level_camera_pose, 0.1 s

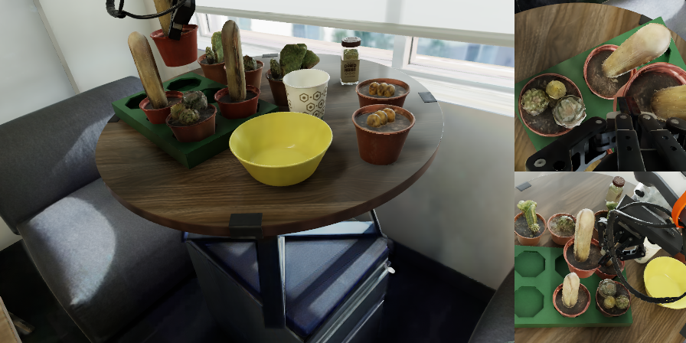R -175 166 692, -46 88 10, -21 -22 95, 5. Camera 379, -7 59 80, 99 11 0
R456541423454588510479478595005

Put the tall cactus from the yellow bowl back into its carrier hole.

R455544434454588512482478596000
